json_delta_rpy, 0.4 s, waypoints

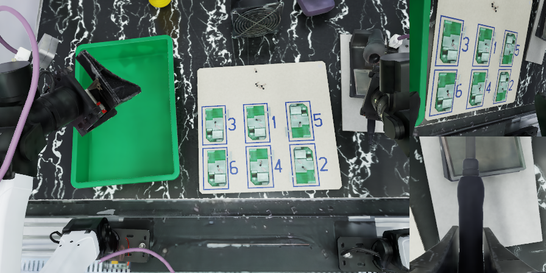R 325 -284 87, 64 -14 -75, -20 -98 1, 17. L 258 228 257, 68 -41 -61, 19 -71 68, 87. Camera 3 11 850, 29 9 -95, 4 -100 -8

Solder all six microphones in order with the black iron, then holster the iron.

{"right": {"position": {"x": 32.8, "y": -5.6, "z": -0.8}, "rotation": {"roll": 0.6, "pitch": 1.0, "yaw": 0.1}, "grip": 0.15}, "left": {"position": {"x": 0.0, "y": -0.1, "z": 0.1}, "rotation": {"roll": 0.0, "pitch": -0.1, "yaw": -0.1}}}
